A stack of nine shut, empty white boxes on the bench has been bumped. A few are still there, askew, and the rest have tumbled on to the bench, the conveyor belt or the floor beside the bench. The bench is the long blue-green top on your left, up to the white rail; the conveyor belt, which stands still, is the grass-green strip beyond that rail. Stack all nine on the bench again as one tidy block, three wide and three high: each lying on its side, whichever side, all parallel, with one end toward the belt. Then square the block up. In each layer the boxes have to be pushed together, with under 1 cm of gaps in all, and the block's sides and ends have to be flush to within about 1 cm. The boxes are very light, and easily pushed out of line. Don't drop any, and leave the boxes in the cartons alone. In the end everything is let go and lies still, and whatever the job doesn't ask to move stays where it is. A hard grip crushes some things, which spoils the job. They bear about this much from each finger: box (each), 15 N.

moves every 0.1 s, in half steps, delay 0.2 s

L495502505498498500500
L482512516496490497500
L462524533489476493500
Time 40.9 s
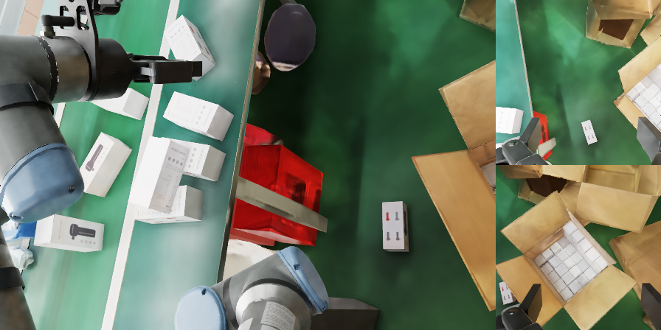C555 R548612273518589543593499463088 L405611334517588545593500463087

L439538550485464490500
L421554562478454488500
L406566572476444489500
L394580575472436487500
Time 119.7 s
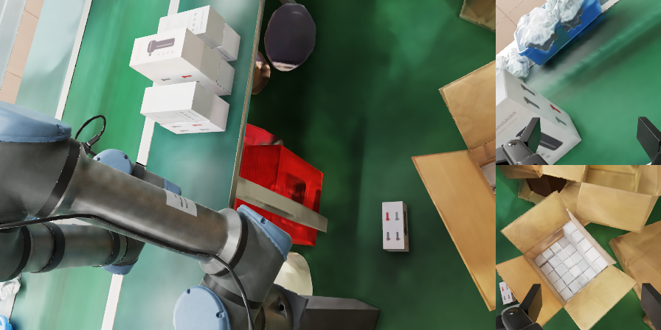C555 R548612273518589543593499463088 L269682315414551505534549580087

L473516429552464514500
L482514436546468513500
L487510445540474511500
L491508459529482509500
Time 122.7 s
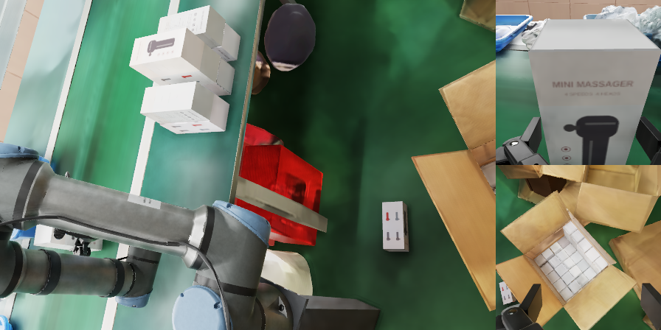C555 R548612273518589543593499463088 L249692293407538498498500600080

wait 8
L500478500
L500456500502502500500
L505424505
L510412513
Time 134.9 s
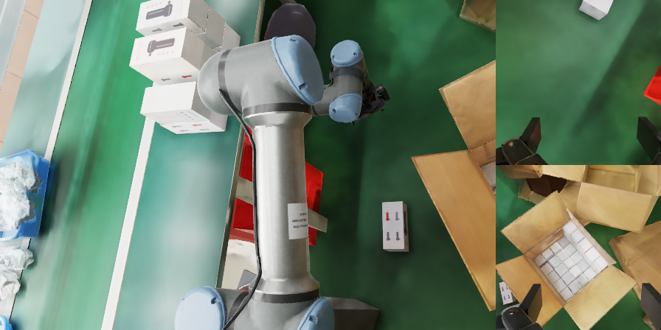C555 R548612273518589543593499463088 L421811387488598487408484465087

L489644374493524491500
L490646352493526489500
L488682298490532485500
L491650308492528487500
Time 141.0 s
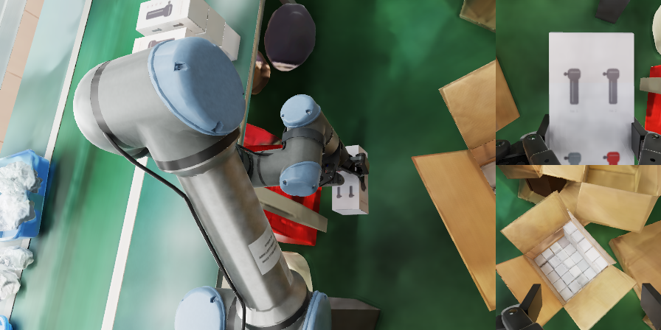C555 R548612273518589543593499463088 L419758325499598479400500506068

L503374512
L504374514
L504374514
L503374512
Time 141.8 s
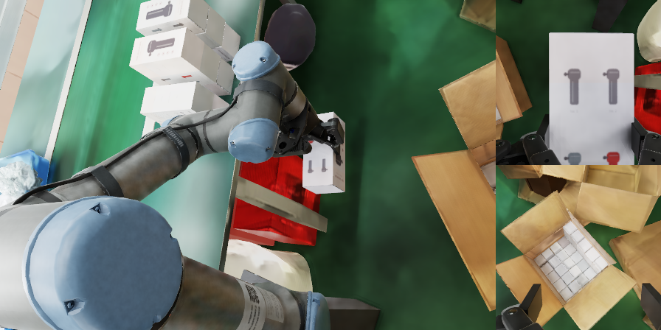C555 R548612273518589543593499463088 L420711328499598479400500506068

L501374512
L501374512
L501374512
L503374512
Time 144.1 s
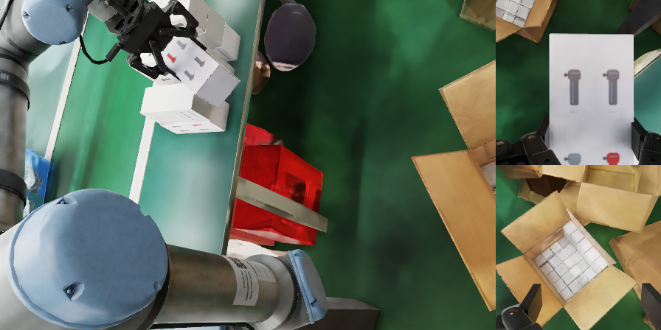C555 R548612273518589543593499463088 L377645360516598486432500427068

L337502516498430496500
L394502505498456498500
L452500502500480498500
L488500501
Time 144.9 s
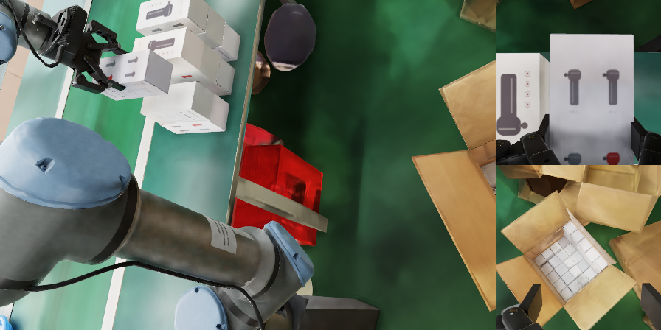C555 R548612273518589543593499463088 L339645366524597496485500401068

L498616502
L502646498
L504594498
L502526498
hold
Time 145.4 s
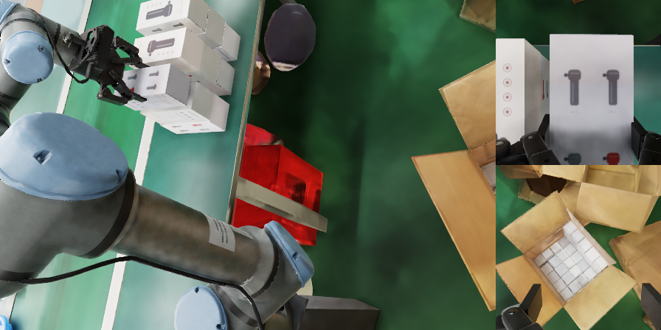C555 R548612273518589543593499463088 L339662366524597496485500401068

hold
hold
L500500500498500500520
L500500500500500500520
L500500500500500500518
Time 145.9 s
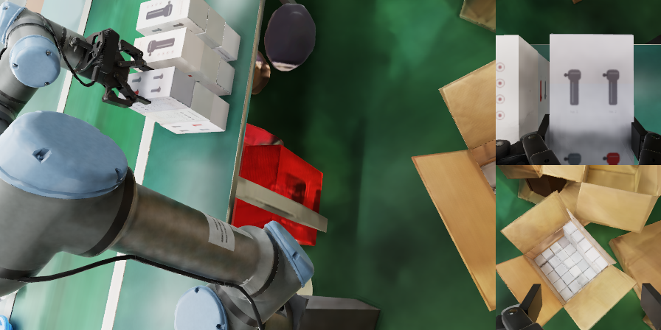C555 R548612273518589543593499463088 L339664366524597496485500401068

L500500500500500500505
hold
hold
hold
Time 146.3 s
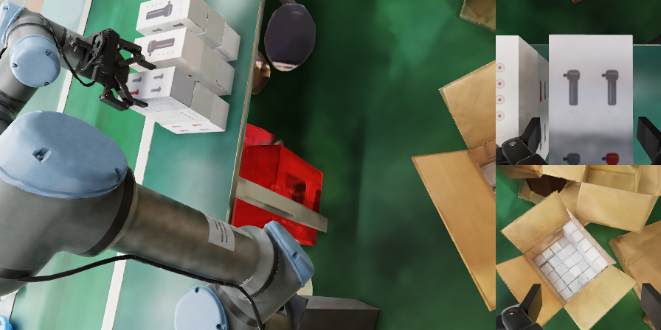C555 R548612273518589543593499463088 L339664366524597496485500401087

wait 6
L500476500
L500450500
L500420502502492498500
L502410502503482496500
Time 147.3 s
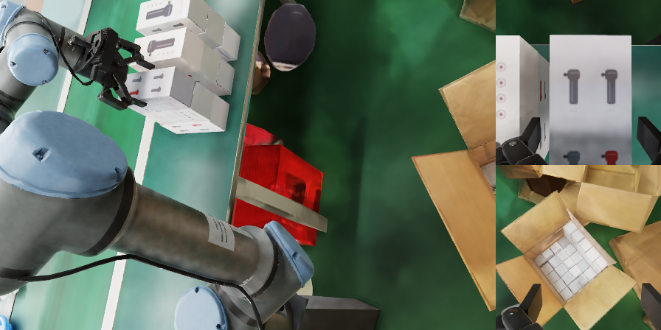C555 R548612273518589543593499463088 L339662366524597496485499401087

L500438502504484498500
L500474500502492500500
hold
hold
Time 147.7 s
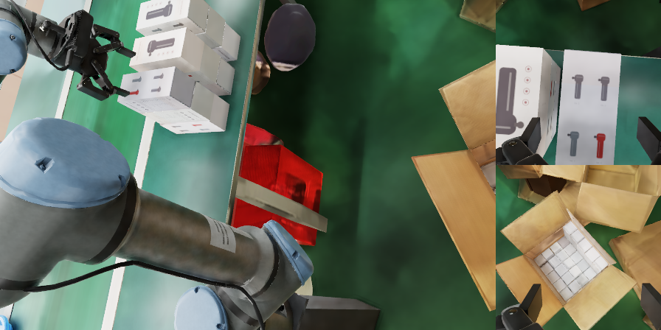C555 R548612273518589543593499463088 L339649366526597499493501400087

hold
L495500493502494500500
L481502476506474497500
L464504452511446493500
L453506431515422488500
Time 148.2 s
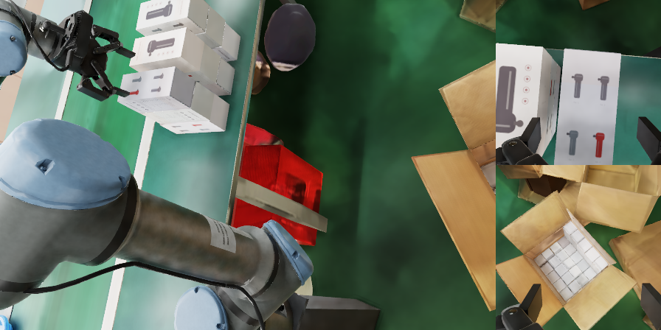C555 R548612273518589543593499463088 L339649366526597499493501400087

L450508421516408486500
L452512417518404484500
L458514420520406481500
L468516431520416481500
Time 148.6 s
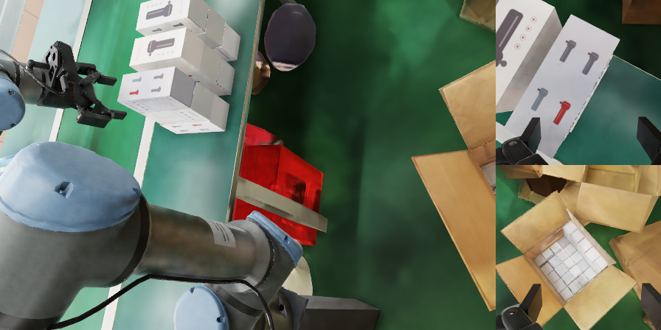C555 R548612273518589543593499463088 L330651353527594523544509410087

L478514448516434486500
L486510467511458491500
L494504485505482495500
hold
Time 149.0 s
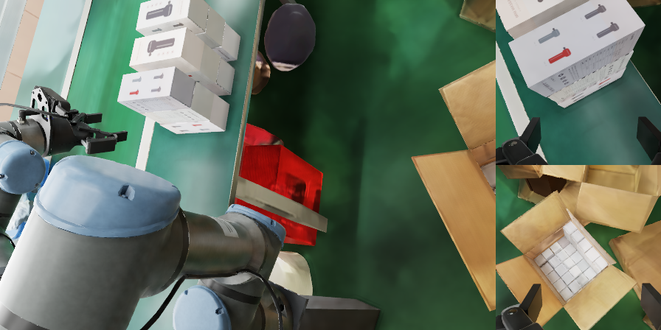C555 R548612273518589543593499463088 L325653341519587545582511444087

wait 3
L498504502
L495516507500496500500
L488536516502492500500
L485556522502490498500
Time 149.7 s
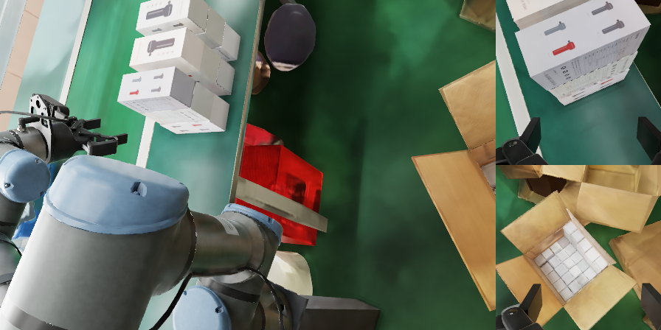C555 R548612273518589543593499463088 L324654340518586547585510448087

L483572528503488496500
L487584530503486496500
L492592533505484495500
L500598532505482493500
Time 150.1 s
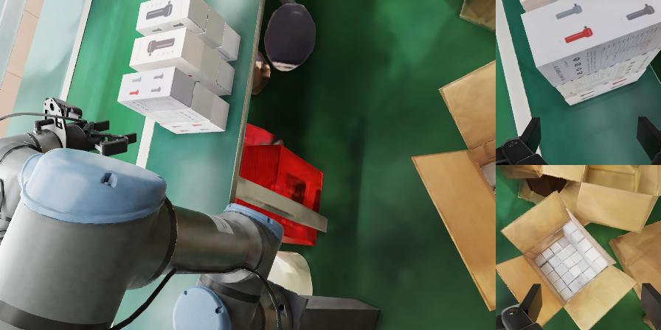C555 R548612273518589543593499463088 L321664344516585550588510454087

L508600529505482491500
L517600524505482491500
L527594521507482493500
L534588518507482491500
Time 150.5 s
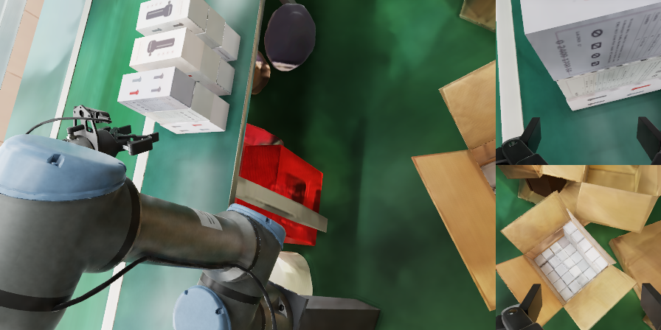C555 R548612273518589543593499463088 L321682350514583554593508465087

L540578513507482491500
L543568507507484491500
L545556503507486493500
L542546501505490493500
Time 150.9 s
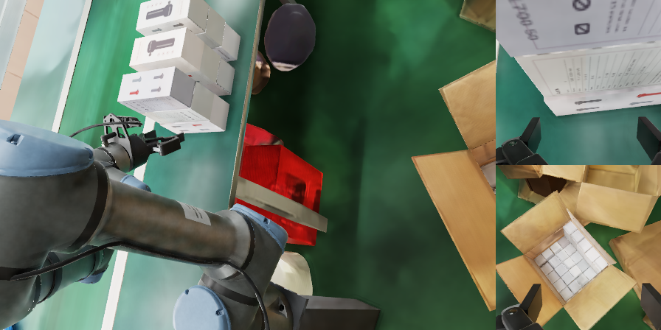C555 R548612273518589543593499463088 L327698353511580559597504476087

L538536501503492494500
L530524500503494494500
L520514500502496496500
L508506499
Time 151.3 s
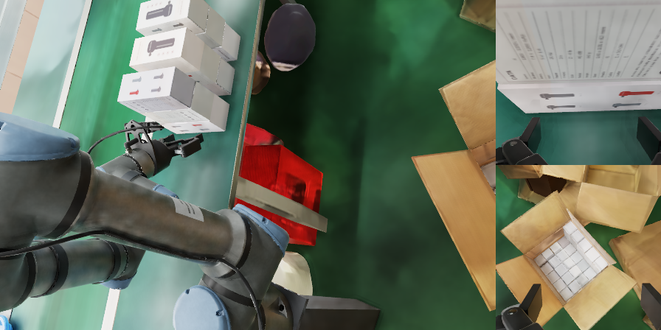C555 R548612273518589543593499463088 L334706353510577563599501483087

hold
hold
hold
hold
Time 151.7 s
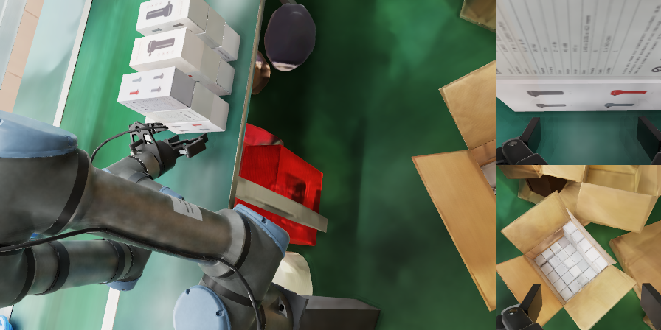C555 R548612273518589543593499463088 L336707353510577563599499484087

L501500510
L502500518500498502500
L503500526
L503500526
L503498526
L503498526
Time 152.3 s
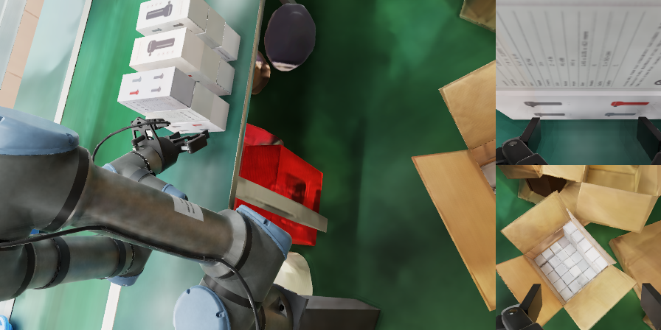C555 R548612273518589543593499463088 L336707355509577563599500485087

L503500526
L503500526
L503500526
L501498526
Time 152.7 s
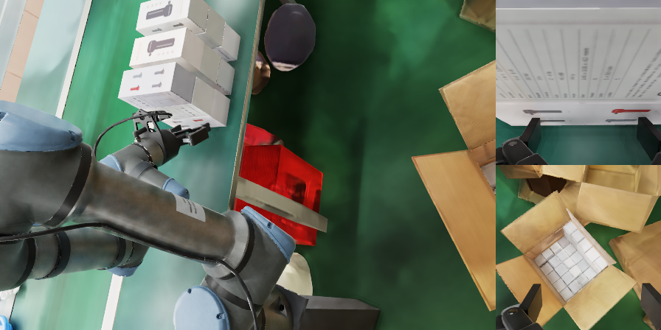C555 R548612273518589543593499463088 L337707361509577563599500485087

L501500528
L503498526
L503500526
L503498526
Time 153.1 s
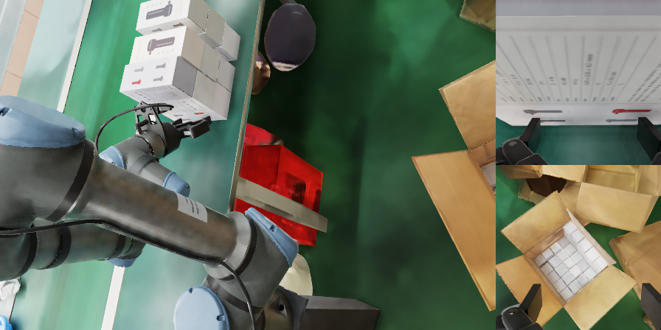C555 R548612273518589543593499463088 L338708365509577563599500485087

L501500528
L503498528
L501490510
L499480494
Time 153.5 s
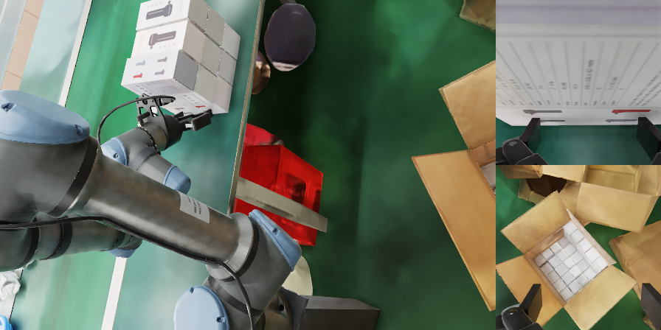C555 R548612273518589543593499463088 L339708370509577563599500485087

L495454476
L495434472
L496418480
L499418492
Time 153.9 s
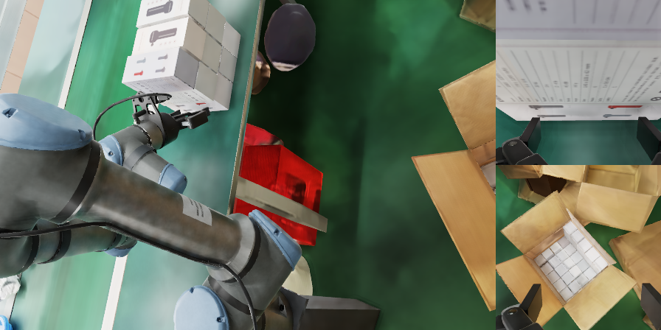C555 R548612273518589543593499463088 L338703368509577563599500485087

L501446508
L502476516
L503498522
L501498522
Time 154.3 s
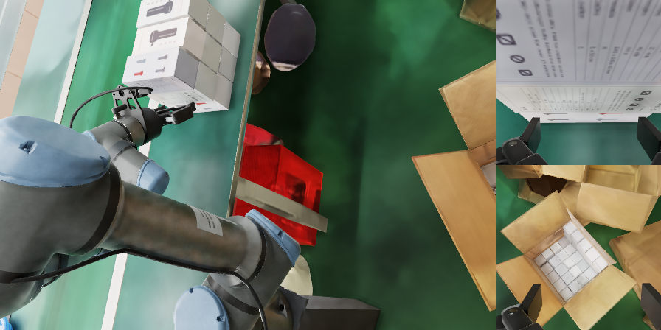C555 R548612273518589543593499463088 L338690367509577563599500485087

L501498522
L502500520
L501490506
L499480492
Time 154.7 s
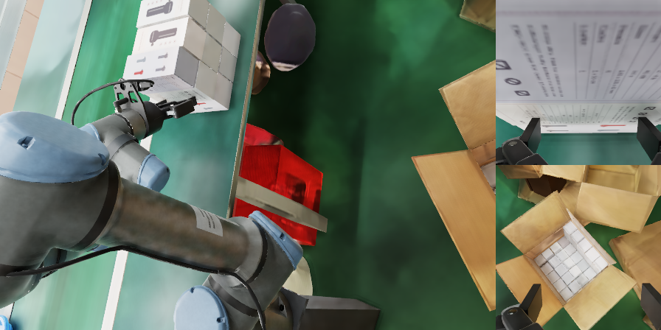C555 R548612273518589543593499463088 L339691371509577563599500485087

L495452476
L496434468
L495414478
L497408492
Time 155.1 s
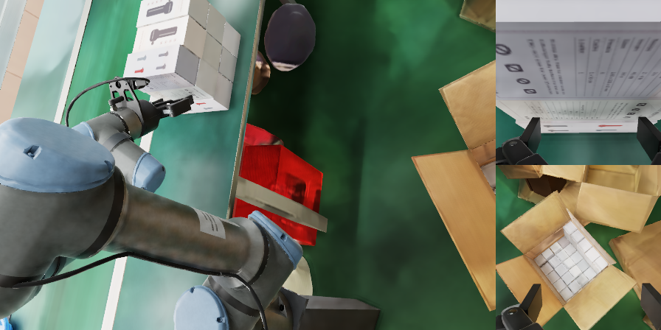C555 R548612273518589543593499463088 L339685369509577563599500485087

L499436506
L501472508
L501498510
L501498510
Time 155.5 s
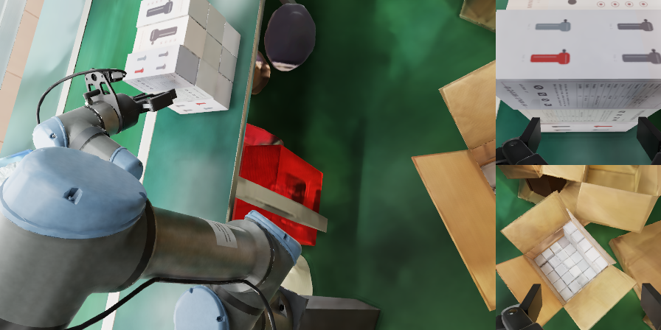C555 R548612273518589543593499463088 L338672367509577563599500485087

L501498510
L501498510
L499498508
L499498506
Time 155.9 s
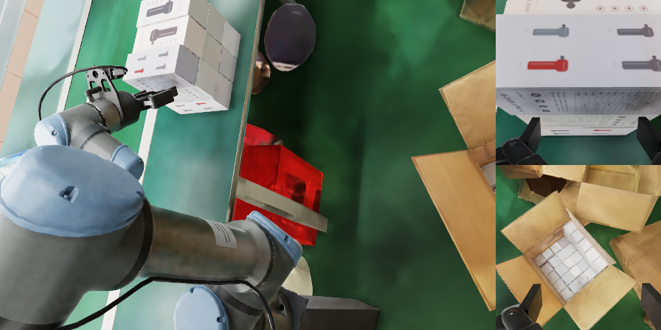C555 R548612273518589543593499463088 L339672369509577563599500485087

L499498506
L501498506
L501498506
L501498506
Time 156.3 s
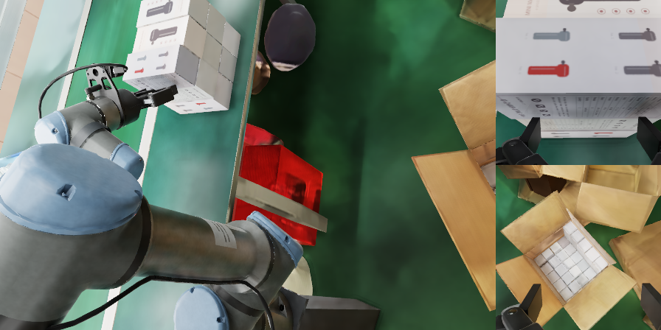C555 R548612273518589543593499463088 L339672370509577563599500485087

L499498506
L499498506
L499498506
L501498508
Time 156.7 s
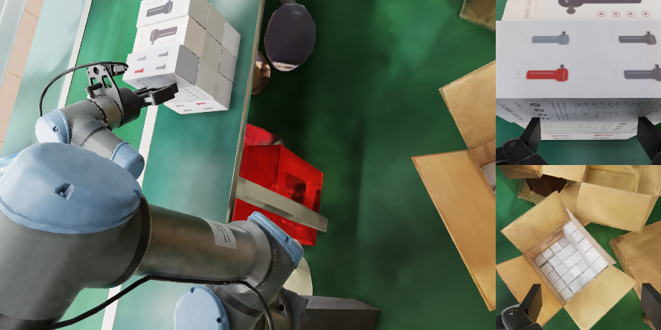C555 R548612273518589543593499463088 L339672371509577563599500485087

L501498508
L501498506
L498498504
hold
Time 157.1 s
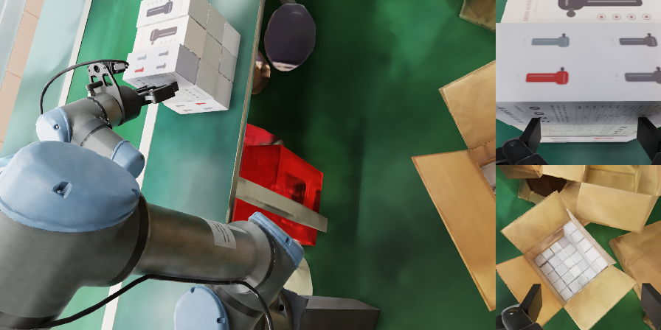C555 R548612273518589543593499463088 L339672372509577563599500485087

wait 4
L499488494
L499480488
L495466476
L494458468
L492438453
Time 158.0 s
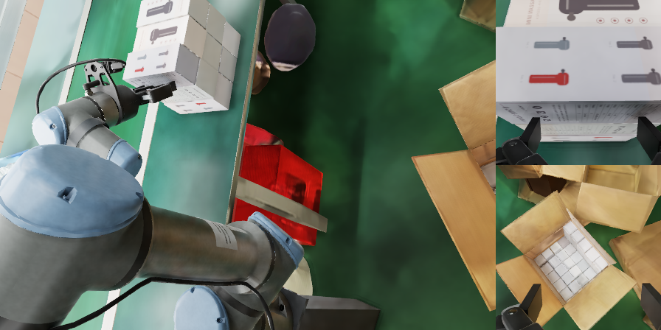C555 R548612273518589543593499463088 L339670371509577563599500485087

L491426443
L488414433
L488412431
L488410431
